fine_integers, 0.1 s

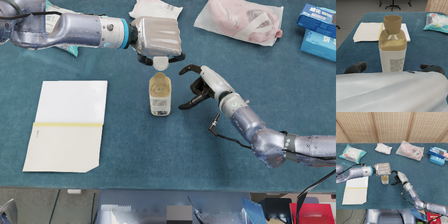R 429 -4 107, -3 91 -42, 100 3 -1, 97, tips -14 73 138, -23 154 140, -30 75 97, -42 82 78, -56 78 66. L 433 53 241, 0 0 -100, 16 -99 0, 37, tips 4 91 121, 21 124 141, 26 80 93, 40 85 77, 55 82 65. Camera 22 16 845, 42 2 -91, 4 -100 0
42854,-412,10700,-14883,-15354,-9496,9674,-1387,7335,13803,-2329,15361,13988,-2965,7508,9744,-4179,8191,7765,-5639,7799,6620,43251,5252,24150,-31264,-2528,-3,3694,412,9078,12080,2119,12440,14068,2646,7966,9265,4024,8509,7652,5496,8182,6458

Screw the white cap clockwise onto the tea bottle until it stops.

42916,1676,10087,-14801,-15484,-9538,9624,-1383,7372,13782,-2333,15321,13999,-2965,7508,9743,-4179,8191,7765,-5639,7799,6620,43233,5404,23852,-31003,-4813,17,0,415,9071,12091,2119,12431,14066,2645,7966,9264,4023,8509,7652,5496,8182,6457
